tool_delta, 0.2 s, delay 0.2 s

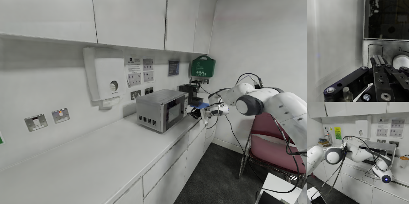R 341 502 1111, -82 33 47, -27 -94 18, 0. Camera 548, 0 32 95, 100 0 0

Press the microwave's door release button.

R491502535506499497500
